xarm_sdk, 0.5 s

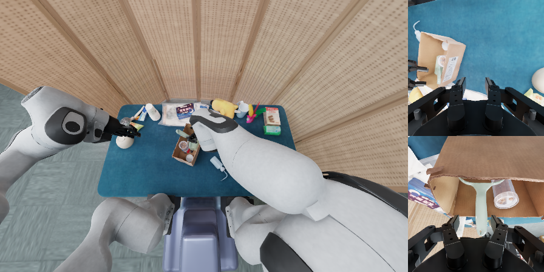R 430 82 186, 21 66 -72, -96 28 -3, 58. L 357 353 295, 2 -34 -94, -6 94 -34, 36. Camera 149 -6 874, 36 0 -93, 4 -100 1
right.set_servo_cartesian([430.1, 82.5, 185.7, -178.0, 44.1, -105.0])
right.set_gripper_position(581)
left.set_servo_cartesian([356.8, 353.3, 294.7, -160.1, -0.1, -176.4])
left.set_gripper_position(363)

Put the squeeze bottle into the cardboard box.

right.set_servo_cartesian([388.4, 23.9, 222.9, -172.0, 35.1, -68.7])
right.set_gripper_position(780)
left.set_gripper_position(358)
